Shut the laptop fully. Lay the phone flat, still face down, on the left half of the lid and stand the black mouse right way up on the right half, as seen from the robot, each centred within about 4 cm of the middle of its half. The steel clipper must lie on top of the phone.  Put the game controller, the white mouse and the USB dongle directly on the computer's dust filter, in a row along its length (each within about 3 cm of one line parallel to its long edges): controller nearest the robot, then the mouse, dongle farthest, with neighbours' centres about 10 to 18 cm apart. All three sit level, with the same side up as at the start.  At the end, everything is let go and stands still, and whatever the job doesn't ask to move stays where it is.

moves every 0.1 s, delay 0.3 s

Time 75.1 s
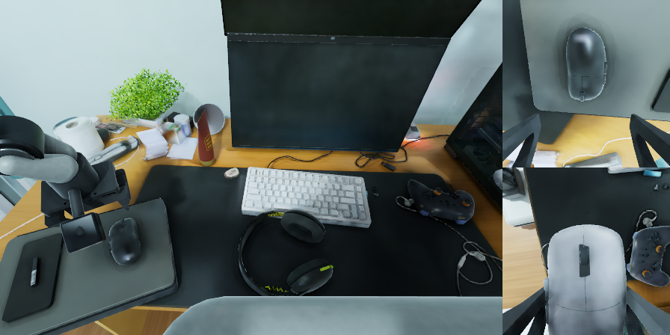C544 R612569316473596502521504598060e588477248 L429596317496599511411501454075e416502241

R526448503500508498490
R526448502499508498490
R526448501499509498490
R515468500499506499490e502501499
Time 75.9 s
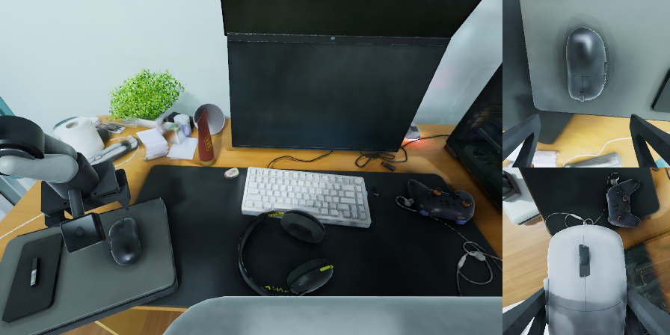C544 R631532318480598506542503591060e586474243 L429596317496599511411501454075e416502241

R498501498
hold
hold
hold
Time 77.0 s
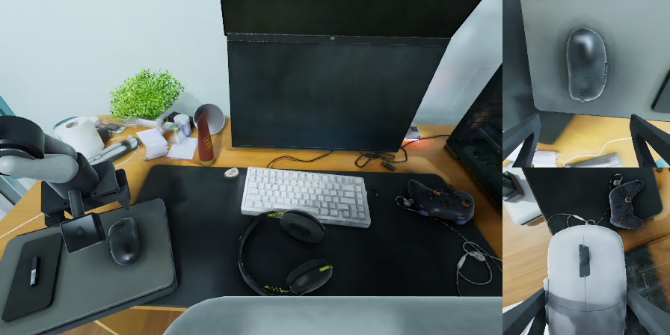C544 R634535317479598505541504591060e590477243 L432598317496599511411501454075e419504241

B498484519
B498484519
B498484519
B498484519
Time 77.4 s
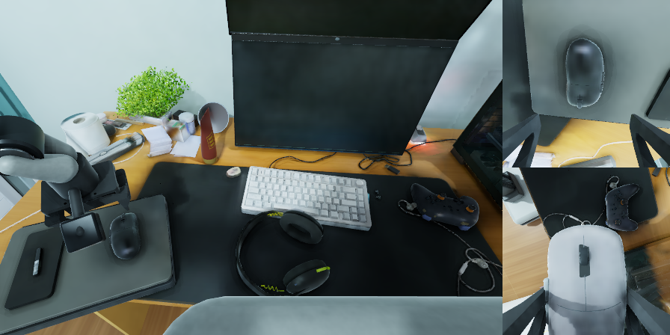C545 R634537316479598505541504591060e590479241 L433600315496599511411501454075e420506238

B498484518
B498484518
B499484518
B499484519
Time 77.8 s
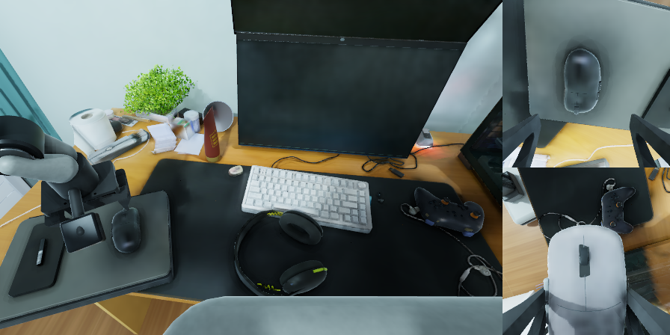C545 R633534318479598504540504591060e590476244 L432597316496599511411501453075e420503239

B499484519
B499484519
B499484519
B500484518
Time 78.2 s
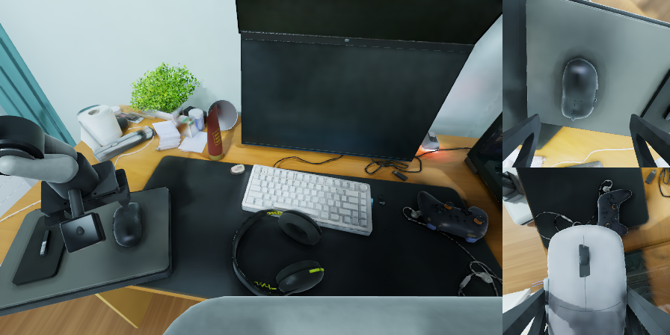C544 R634535316479598504540504591060e590477242 L432598314496599511411501454075e420504238

B500484518
B500484518
B500484519
B500484519
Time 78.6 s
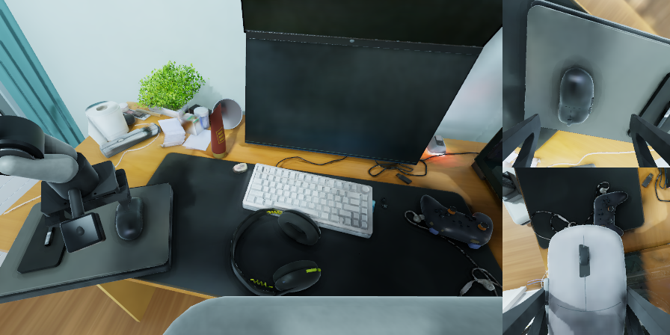C544 R634535316479598505542504591060e589477242 L433598318496599512410501455075e419504241

B500483519
B500483519
B500483518
B500483518
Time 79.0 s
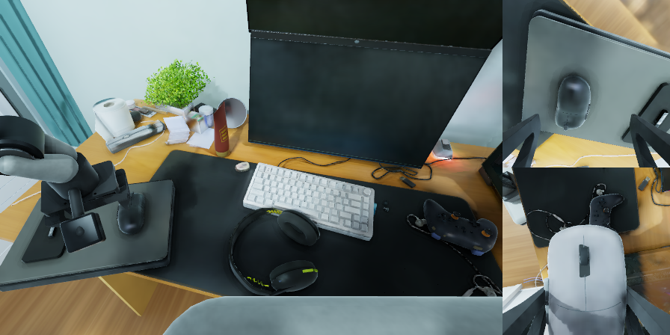C544 R634536318479598505541504591060e589478244 L432599318496599511411501455075e419505242

B500484518
B500484519
B500484519
B500484519
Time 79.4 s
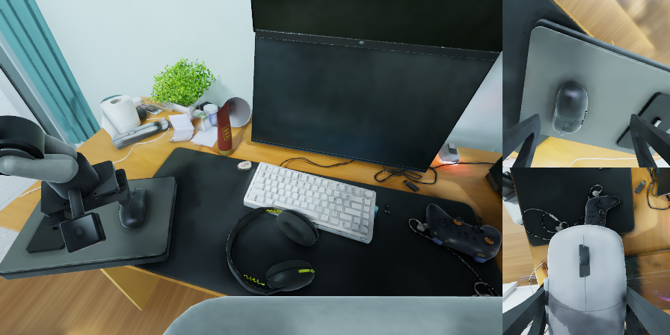C544 R634534318479598505541504591060e590475244 L433597318496599511411501454075e420502241

B500484519
B500483519
B500483518
B500483518
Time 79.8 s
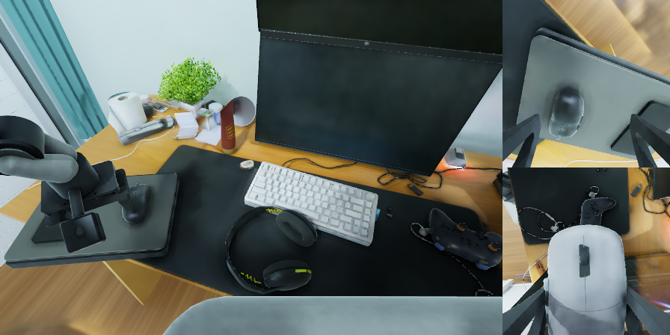C545 R631537315479598505541504591060e587479241 L430600315496599511411501454075e417506238

B500483518
B500484519
B500484519
B500484519
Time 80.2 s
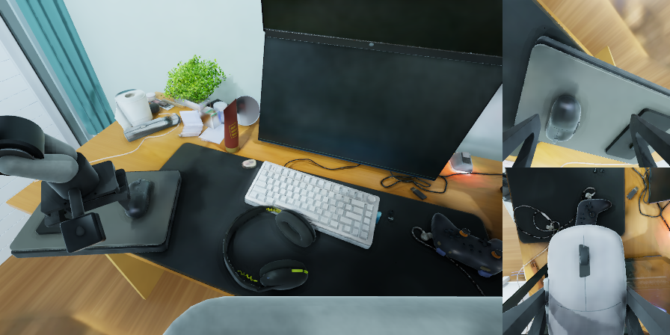C545 R637536316479598505541504591060e593478242 L435599316496599511411501454075e422505239

B500484519
B500483519
B500483519
B500483518
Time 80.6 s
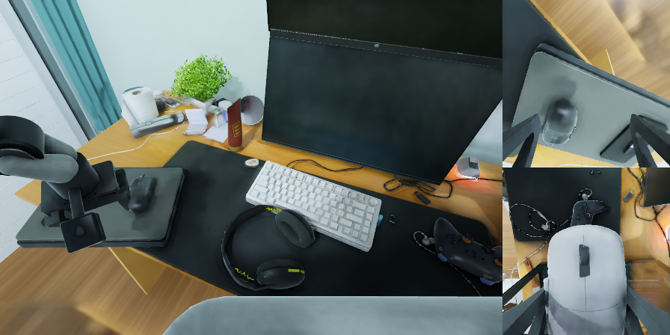C544 R632529318479598504541504591060e589471243 L431592317496599511411501454075e418498240

B500483518
B500483518
B500484519
B500484519
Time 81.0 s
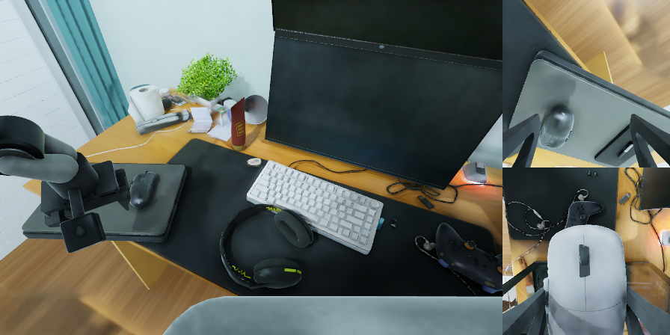C545 R636535320479598505542504591060e591477246 L434598320496599511411501455075e421504243

B500484519
B500483518
B500483518
B500483518
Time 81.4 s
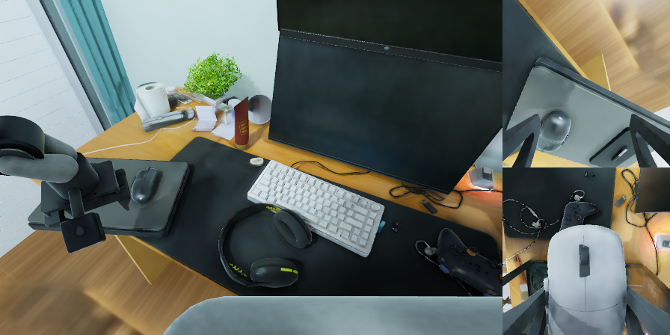C544 R631537320479598505541504591060e587478245 L430600319496599511411501454075e417505242

B500483519
B500483519
B500488513
B500492507
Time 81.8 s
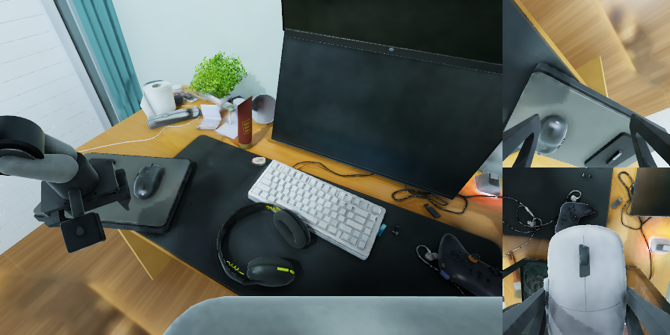C544 R635533317479598505541504591060e591475243 L433596317496599511411501454075e420502241

hold
hold
hold
hold
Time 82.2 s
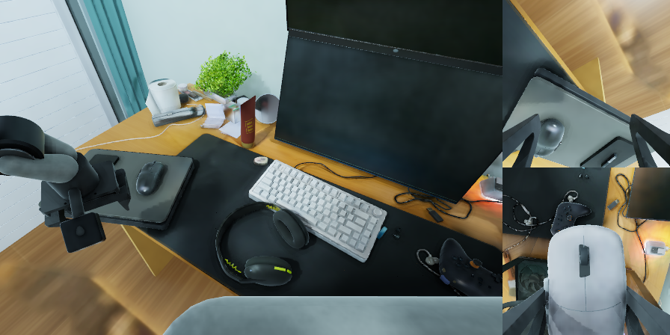C545 R634533318479598505541504591060e591475243 L433596317496599511411501454075e420502240

R508498498502503500490e502502498
R529492492504511500490e508505493
R556487480507523500490e515511487
R576486466509532500490e519515483
R579493454509535502490e521518483
R575503448507535504490e521520486
R563511449505532505490e520520489
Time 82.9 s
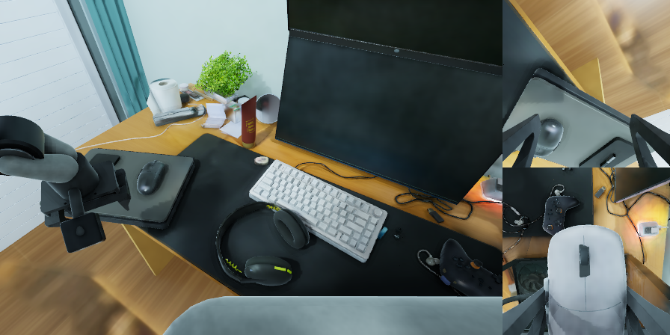C545 R649530313481597515559499580060e594478241 L433596317496599511411501454075e420502240

R546515458503526505490e516517493
R526511474502516503490e509511496
R510504490501506501490e504505499
R503500498
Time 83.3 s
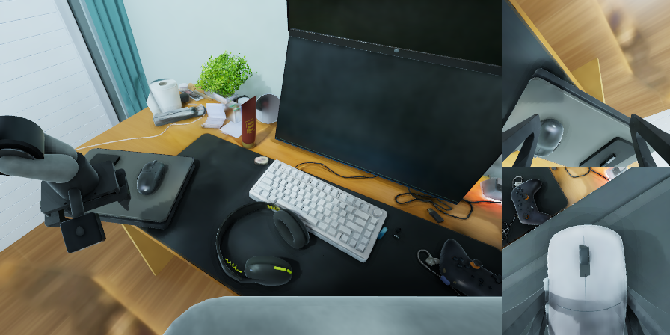C545 R677532292487595530590498544060e602485236 L433596317496599511411501454075e420502240

R502499499
R503499499
R503499499
R502499499
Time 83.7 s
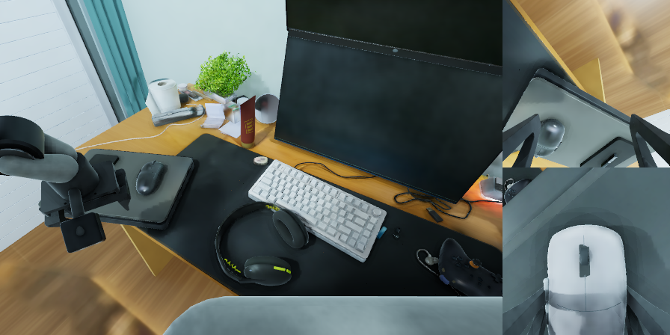C545 R681534288488594532593500536060e604487235 L433596317496599511411501454075e420502240

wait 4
R501503500
R501507500
R500509500
R500511500
R499507502500499500522
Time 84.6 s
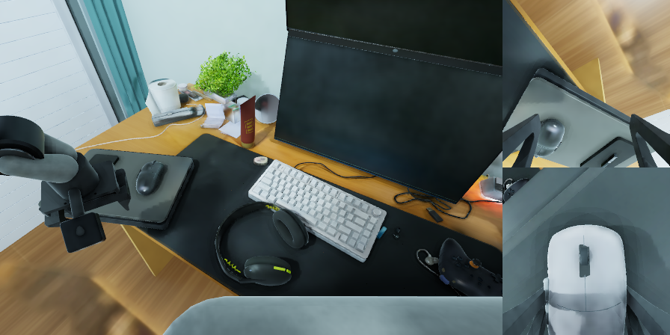C545 R682534288488594532594500535060e604487235 L433596317496599511411501454075e420502240

R499504503501499500522
R499502503501499500521
R499502503
R499503502
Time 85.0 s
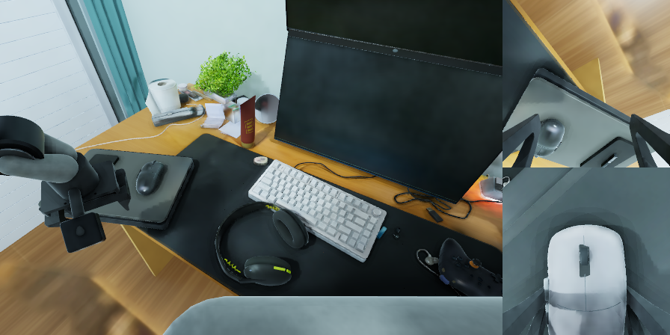C545 R682537287489594532594500534069e604487234 L433596317496599511411501454075e420502240

R499503502
R499503502
R499489502
R499475501
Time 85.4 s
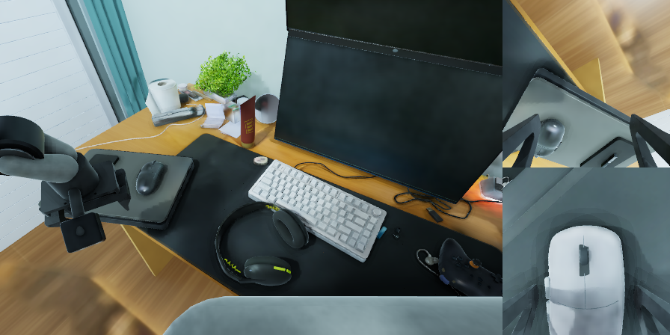C545 R682537287489594532594499534081e604487234 L433596317496599511411501454075e420502240

R491464501500496497500
R485465497499493494500
R476469497498489491500
R472471499498487490500
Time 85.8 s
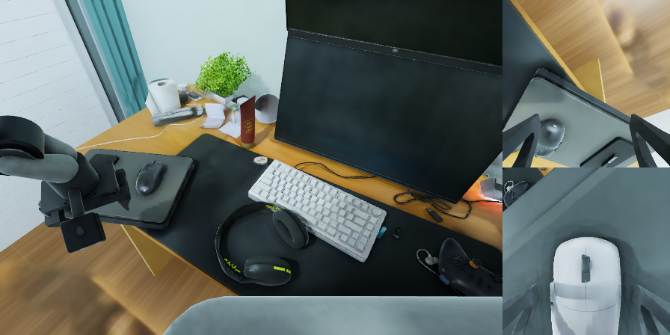C545 R681532289488594533593499537081e603486234 L433596317496599511411501454075e420502240

R472474499498487489506e473483483
R474473500499487488506e473485484
R473473500500487488505
R473474500500486488500
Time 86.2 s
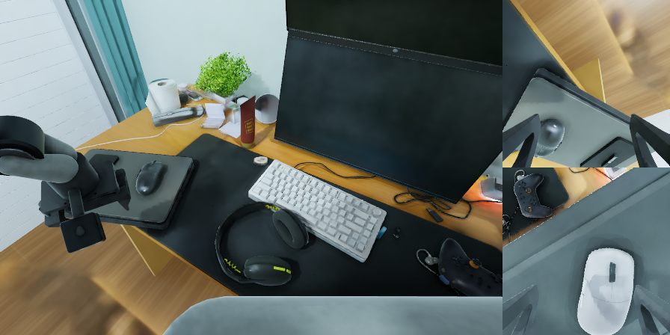C545 R671522289493596529585491551082e596481228 L433596317496599511411501454075e420502240

R474474499499486488500
R473474500499486488500
R484483499500493492500
R496491498500499496500
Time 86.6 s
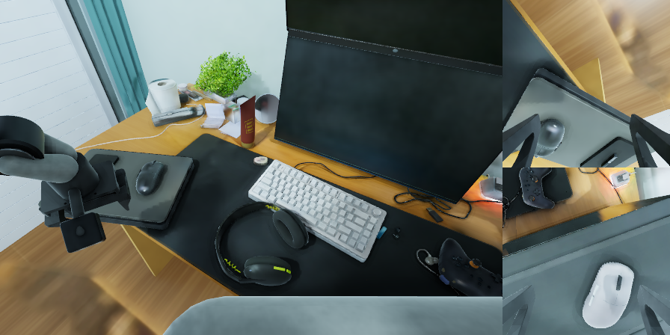C545 R660514290501596528571480567087e587477222 L433596317496599511411501454075e420502240

R502497498
R502498498
R502498498
R502498498
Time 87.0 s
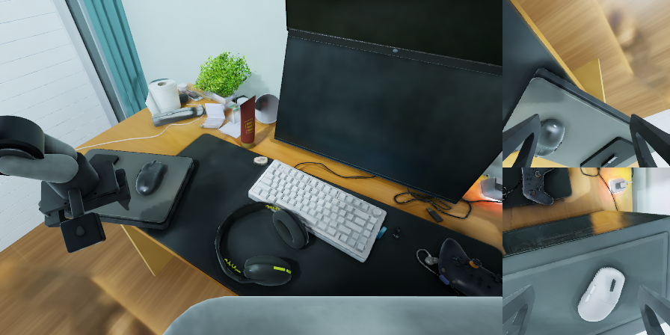C545 R654508290506596528562474574087e583476217 L433596317496599511411501454075e420502240

R501498499
R501499499
hold
hold
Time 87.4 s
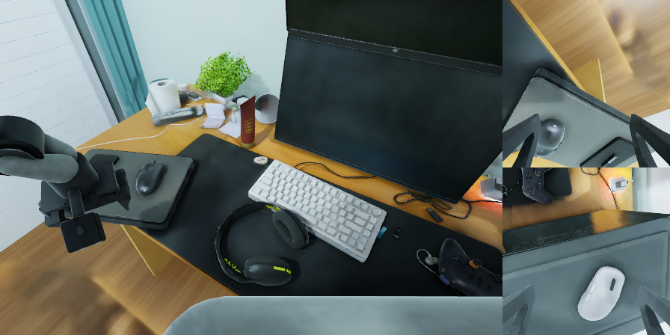C545 R654508290507596528562474574087e583476217 L433596317496599511411501454075e420502240

hold
R499504503e501500502
R498516515500499501500e504500507
R496534530499498502500e509499516
R491555543498498504500e513499525
R484574550497498507500e517501531
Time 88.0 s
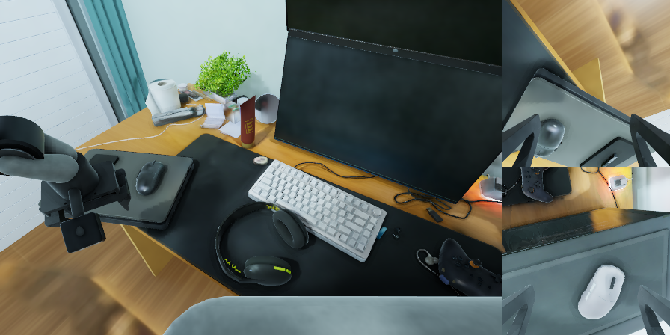C545 R654509290508596528563474573087e583476219 L433596317496599511411501454075e420502240

R478588549497498508500e520503535
R472599542496499508500e521506538
R465607530495501508500e522510539
R458610517494503508500e523513538
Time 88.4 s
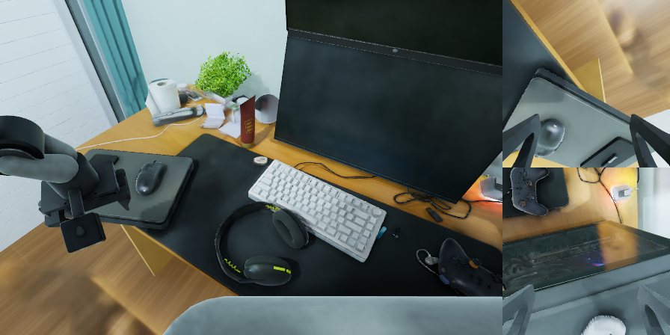C545 R651530306504597525563478575087e587475228 L433596317496599511411501454075e420502240

R454607504493503508500e522517537
R452600491492504508500e522519534
R452588482493504507500e520520530
R454573478493504505500e517520524
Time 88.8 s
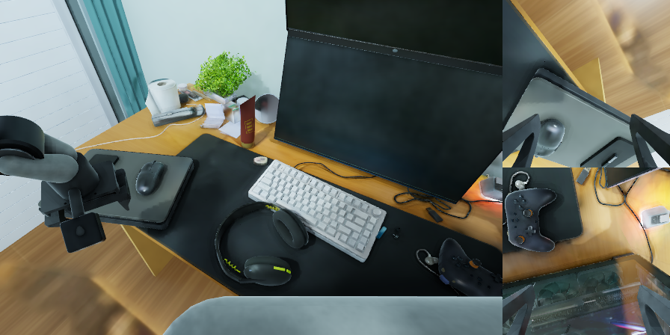C545 R638571316497598519566488574087e595479242 L433596317496599511411501454075e420502240

R460557476494504504500e514518519
R468541480495503504500e510514514
R480524487497502503500e506509508
R492509495e503504503
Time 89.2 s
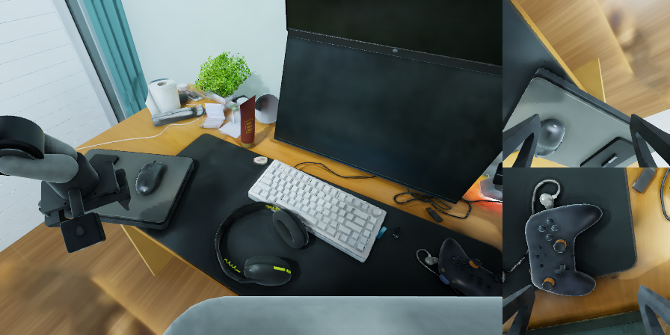C545 R621604309491599509570500572087e602486253 L433596317496599511411501454075e420502240

R496502500
R497501501
R497501501
R497501501
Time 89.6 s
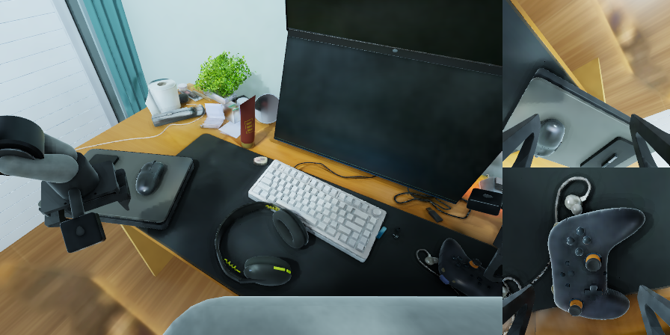C545 R615612304489599505571505570087e604489257 L433596317496599511411501454075e420502240

R497500501
R497500501
hold
hold
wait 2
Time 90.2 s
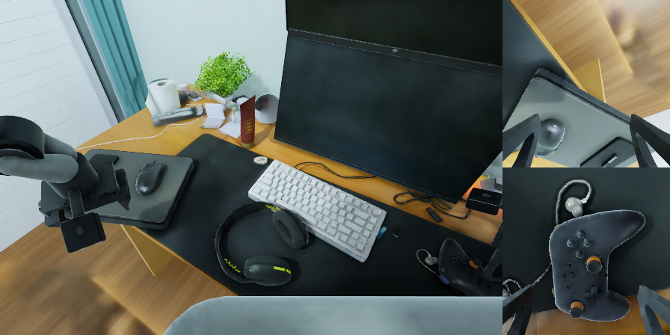C545 R614612305488599505571505570087e604489257 L433596317496599511411501454075e420502240

R500505496
R499510492501499499500
R498513489
R497512491501498501500
R499513495
R500515496
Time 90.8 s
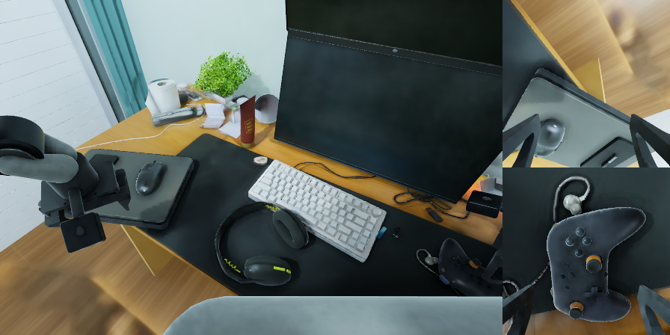C545 R614614303490599507571503570087e605490257 L433596317496599511411501454075e420502240

R500516496
R503510498e508510497
R503509499e509510496
R503510500
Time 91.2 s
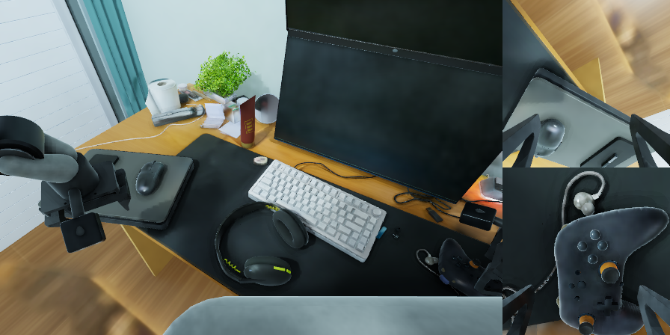C545 R613619301488599507571503571087e607493258 L433596317496599511411501454075e420502240

R503511500
R505511499
R504508499
R504507500
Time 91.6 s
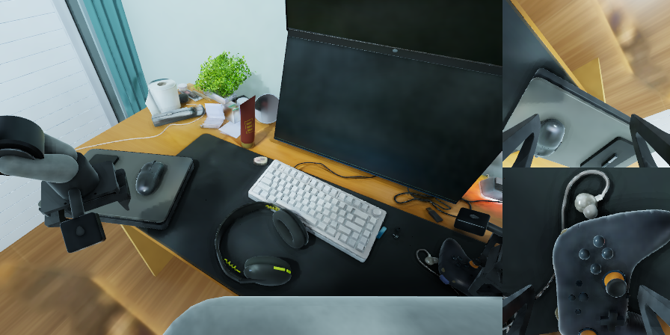C545 R612623301487599508570504571087e610497257 L433596317496599511411501454075e420502240

R505507501
R505508500
R504507500e506509496
R504506500e506508495
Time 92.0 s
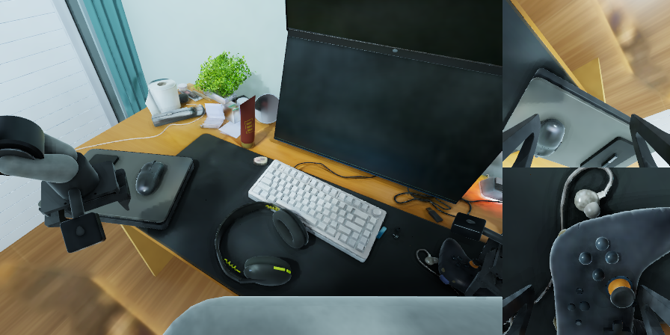C545 R612626301487599508571504571087e611499258 L433596317496599511411501454075e420502240

R503505501
R504504501
R505505499
R505504499
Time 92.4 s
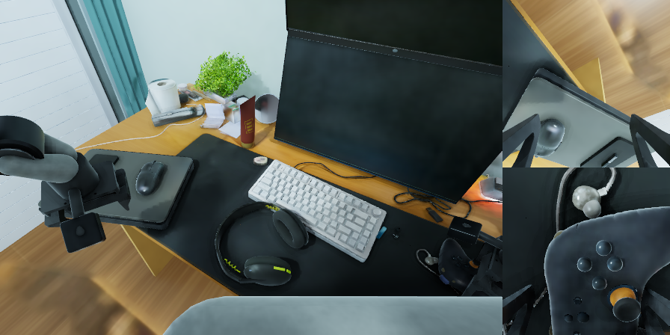C545 R612628301487599507570504571087e613502257 L433596317496599511411501454075e420502240

R504503499500499498460
R504502499500499498460
R504501499500499499460
R503501499500499499460
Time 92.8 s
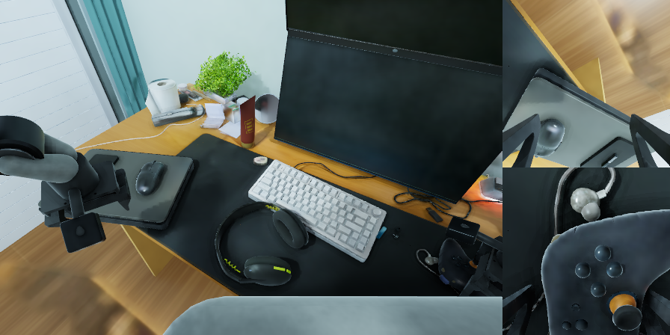C545 R612629301487599508571504571081e614503257 L433596317496599511411501454075e420502240

R502501499500499500460
R502501499500500500460
R502495499
R502489500
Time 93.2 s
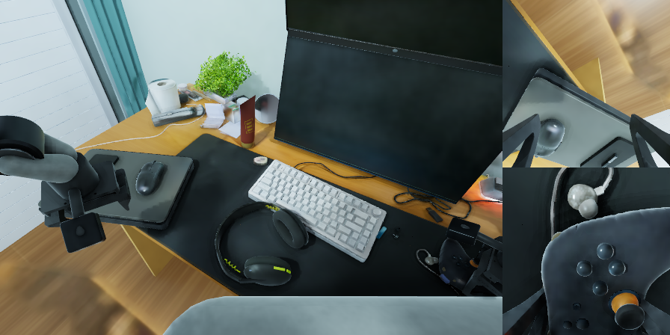C545 R613629301488599508570502571058e614503257 L433596317496599511411501454075e420502240

R501490500
R499493501
R496498500
R496499499
R496499499
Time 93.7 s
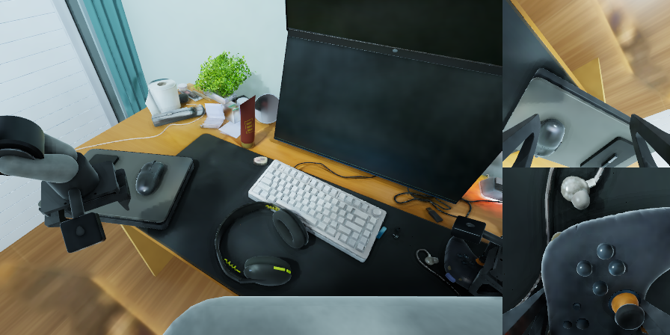C545 R615627301490599508570501571058e613502257 L433596317496599511411501454075e420502240

R497499499
R498498500
hold
hold
hold
